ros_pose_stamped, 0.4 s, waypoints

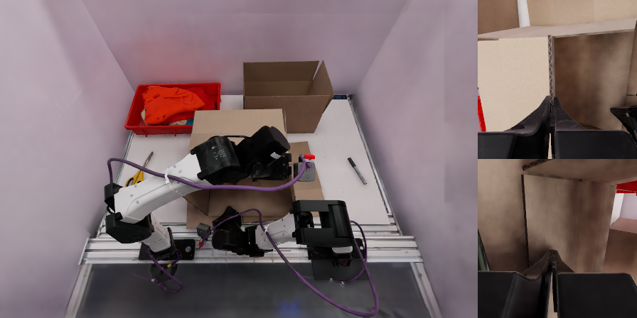R 143 86 23, 74 47 -48, 54 3 84, 0. L 184 -52 312, 41 -57 -71, -87 0 -50, 2. Camera -122 25 855, 51 2 -86, 0 -100 -2
right_pose: {position: {x: 0.1433, y: 0.0857, z: 0.0225}, orientation: {x: 0.512, y: 0.693, z: 0.474, w: 0.182}}
right_gripper: {position: 0.0000}
left_pose: {position: {x: 0.1836, y: -0.0519, z: 0.3118}, orientation: {x: 0.596, y: -0.708, z: 0.378, w: 0.030}}
left_gripper: {position: 0.0024}

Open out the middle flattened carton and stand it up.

right_pose: {position: {x: 0.1400, y: 0.0941, z: 0.0130}, orientation: {x: 0.518, y: 0.700, z: 0.473, w: 0.134}}
left_pose: {position: {x: 0.1863, y: -0.0771, z: 0.3075}, orientation: {x: 0.605, y: -0.703, z: 0.372, w: 0.008}}
left_gripper: {position: 0.0000}
